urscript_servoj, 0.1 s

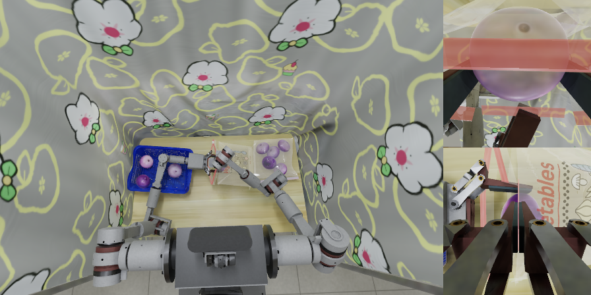R joints 147 -106 -128 -91 13 129 51, 427 -6 178, 35 -3 -94, -5 -100 1, 1. L joints -95 -97 107 -98 -74 82 -107, 421 -23 127, -9 -98 -15, 100 -9 0, 77. Camera 63 -7 1347, 35 -1 -94, -3 -100 0
servoj([2.5591, -1.8505, -2.2426, -1.5908, 0.2302, 2.2563, 0.8884]) # right
rq_move(252) # right
servoj([-1.6655, -1.6846, 1.8589, -1.7105, -1.2910, 1.4368, -1.8618]) # left
rq_move(4) # left

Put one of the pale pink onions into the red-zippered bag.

servoj([2.5573, -1.8519, -2.2466, -1.5900, 0.2277, 2.2587, 0.8913]) # right
rq_move(255) # right
servoj([-1.6723, -1.6855, 1.8591, -1.7174, -1.2934, 1.4459, -1.8753]) # left
rq_move(1) # left
